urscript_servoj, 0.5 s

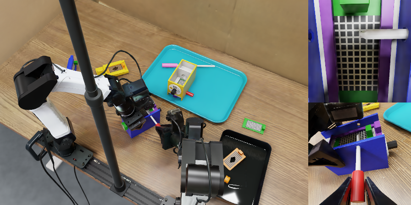R joints 26 85 15 33 -41 -3, 224 -16 86, 26 86 -43, 84 -43 -34, 15. L joints -37 83 42 -35 -4 -11, 220 94 60, 22 -10 -97, -44 -90 -1, 71. Camera -259 -285 1067, 48 29 -83, 51 -86 -1
servoj([0.4551, 1.4860, 0.2637, 0.5789, -0.7185, -0.0487]) # right
rq_move(213) # right
servoj([-0.6487, 1.4452, 0.7293, -0.6190, -0.0696, -0.1992]) # left
rq_move(54) # left

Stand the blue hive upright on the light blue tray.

servoj([0.4977, 1.5439, 0.3024, 0.6214, -0.6829, -0.0092]) # right
rq_move(255) # right
rq_move(170) # left
